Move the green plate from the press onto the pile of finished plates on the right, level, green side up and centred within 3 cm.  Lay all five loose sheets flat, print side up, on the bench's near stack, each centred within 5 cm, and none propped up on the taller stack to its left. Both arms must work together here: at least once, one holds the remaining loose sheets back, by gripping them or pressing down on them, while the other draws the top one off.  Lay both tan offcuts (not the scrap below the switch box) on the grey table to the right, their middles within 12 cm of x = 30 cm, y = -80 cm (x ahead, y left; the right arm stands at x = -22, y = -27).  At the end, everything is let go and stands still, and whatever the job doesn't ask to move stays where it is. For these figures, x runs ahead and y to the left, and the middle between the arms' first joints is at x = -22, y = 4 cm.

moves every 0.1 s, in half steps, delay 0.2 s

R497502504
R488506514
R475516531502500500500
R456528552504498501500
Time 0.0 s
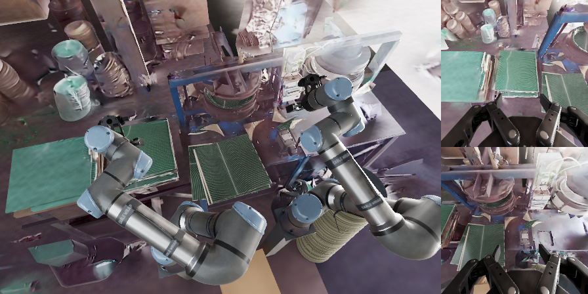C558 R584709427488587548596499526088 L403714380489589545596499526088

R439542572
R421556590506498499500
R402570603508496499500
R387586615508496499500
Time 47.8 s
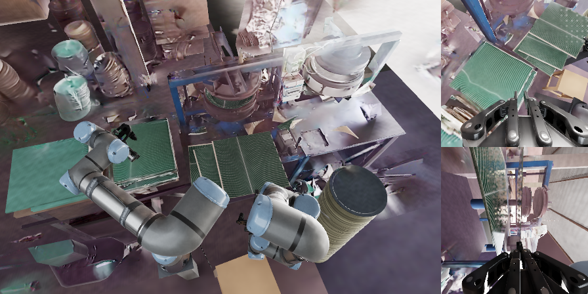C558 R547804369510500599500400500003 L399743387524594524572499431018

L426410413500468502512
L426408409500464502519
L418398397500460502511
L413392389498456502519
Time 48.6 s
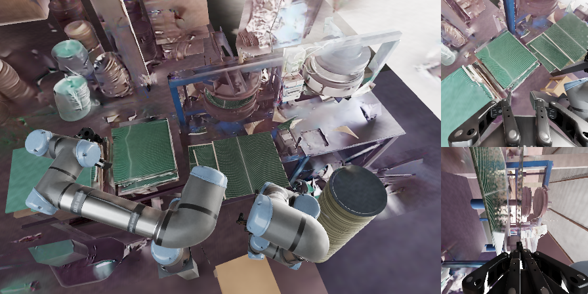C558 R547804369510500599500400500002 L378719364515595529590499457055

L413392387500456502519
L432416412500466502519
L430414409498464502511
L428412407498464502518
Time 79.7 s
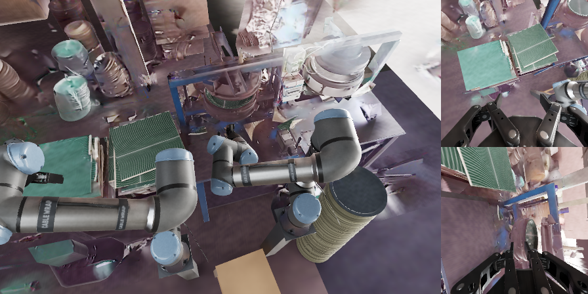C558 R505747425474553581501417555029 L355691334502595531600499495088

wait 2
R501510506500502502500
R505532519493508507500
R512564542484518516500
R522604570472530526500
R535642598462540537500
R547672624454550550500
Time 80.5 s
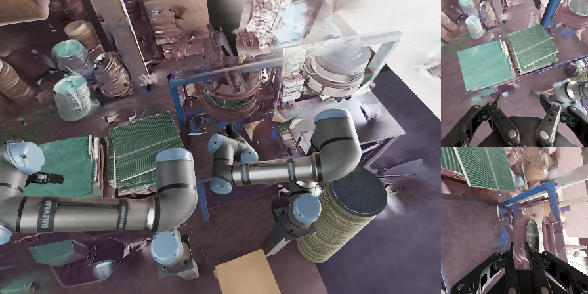C558 R506753429476556579510420560029 L355691334502595531600499495088

R562694648451556562500
R552654620461546549500
R568660633462550555500
R585664643463552561500
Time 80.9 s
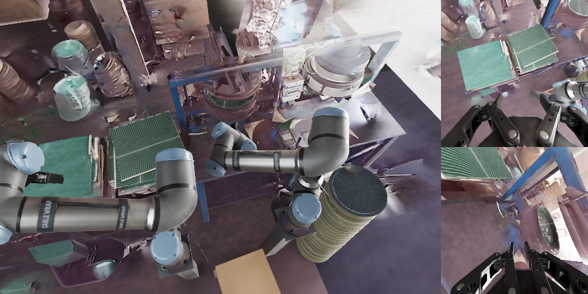C558 R512774444478566572539438568029 L355691334502595531600499495088

R608674661462556571500
R593638628470546556500
R611636631473546561500
R623628627477546559500
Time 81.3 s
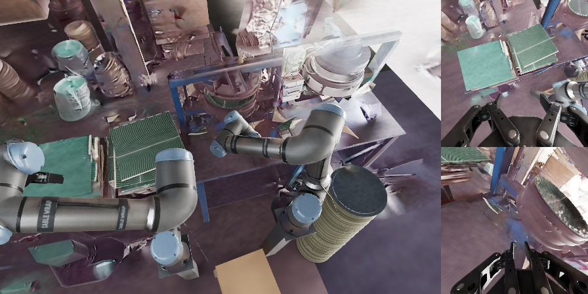C558 R521791460476570567564459565029 L355691334502595531600499495088

R638626625479546562500
R641618615482542558500
R630600595487536551500
R603574569490526539500
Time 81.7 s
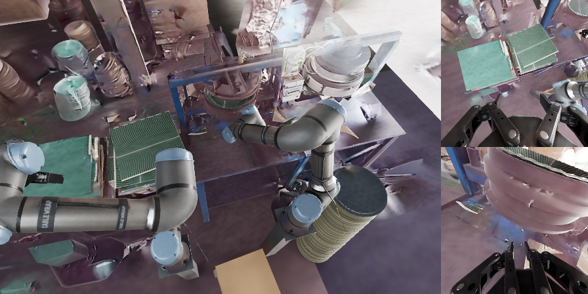C558 R535805475470569566582483554029 L355691334502595531600499495088

R570550544494518525500
R543530524496510514500
R523518511497506508500
R511512506
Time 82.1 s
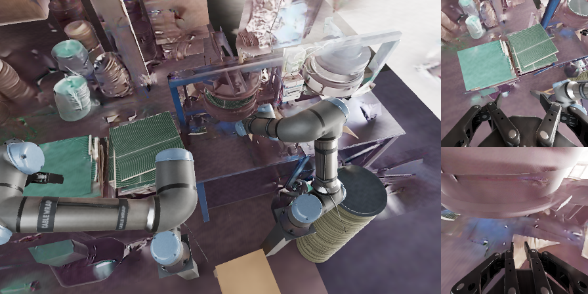C558 R547813483467567567589498546029 L355691334502595531600499495088

R506508503
R504508501
R504506501
R502504500
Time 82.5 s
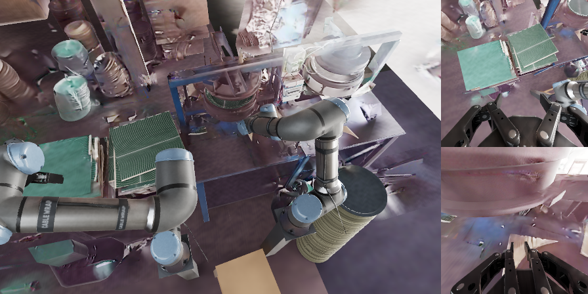C558 R548814484466567567589500545029 L355691334502595531600499495088

hold
hold
hold
hold
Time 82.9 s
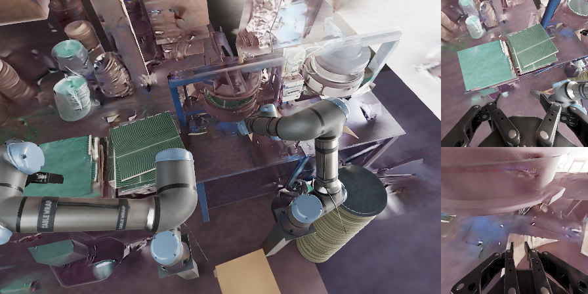C558 R548815484467567566589500545029 L355691334502595531600499495088

R497504504
R495506509
R495508509
R494510513
R494510513
R494510515
R494508513
R496508514
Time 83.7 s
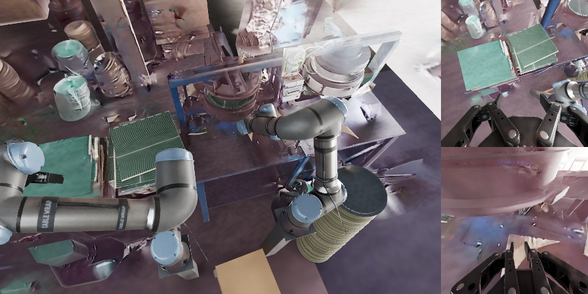C558 R547816486467567566589500545029 L355691334502595531600499495088

R496508512
R496508512
R496508512
R497506510
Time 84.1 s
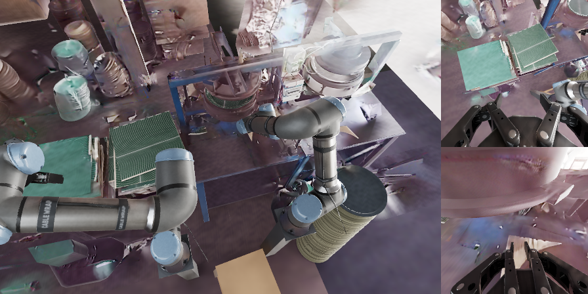C558 R547817487467567566589500545029 L355691334502595531600499495088

R497506510
R497504508
R497504508
R497504506
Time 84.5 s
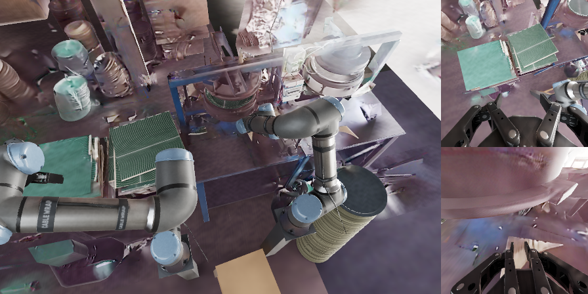C558 R547818488467567566589500545029 L355691334502595531600499495088

R497504506
R497504506
R497504508
R497504508
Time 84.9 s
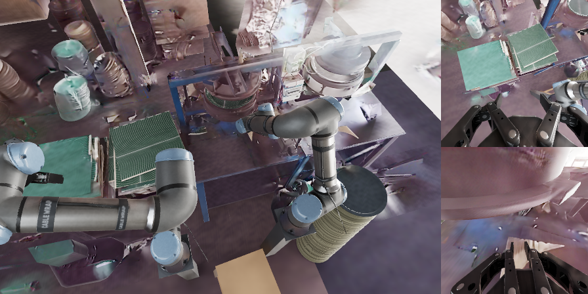C558 R546818489467567566589500545029 L355691334502595531600499495088

R497504506
R497504504
R499506504
R500506502
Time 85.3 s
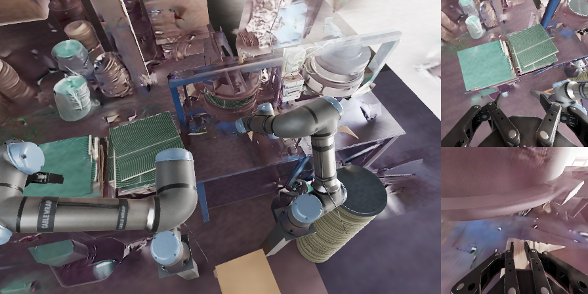C558 R546819489467567566589500545029 L355691334502595531600499495088

R500506502
hold
hold
hold
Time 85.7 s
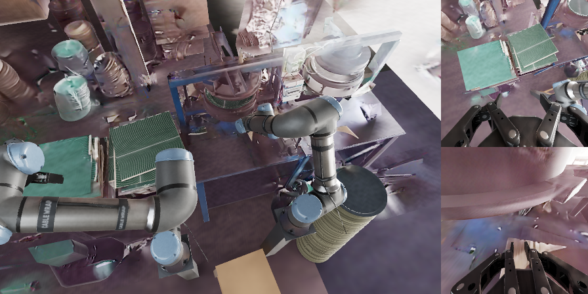C558 R546820490467567566589500545029 L355691334502595531600499495088

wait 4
R500500498
R501502496
R499502490
R500502484
R500502472500502500500
R499502462
R501502454498504500500
R501502450
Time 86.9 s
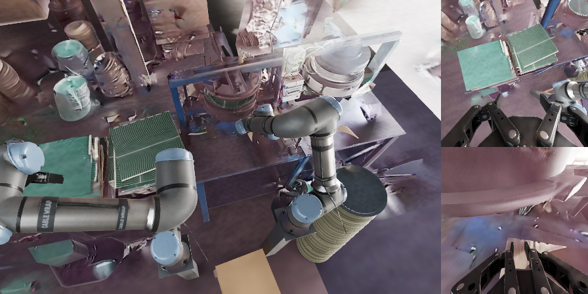C558 R546820488467566567590500544029 L355691334502595531600499495088

R501502448498506500500
R502502446
R502502446
R502502446498504498500
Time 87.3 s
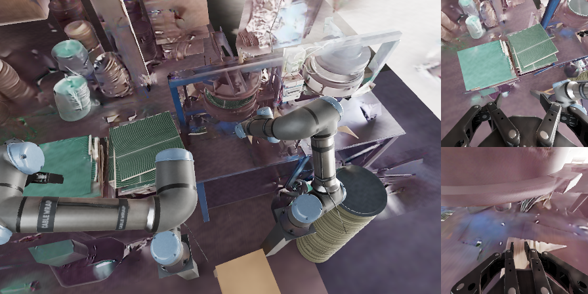C558 R546820482468566568591500542029 L355691334502595531600499495088

R500502445498504498500
R500502443498504498500
R500502443498504500500
R502502444500504500500
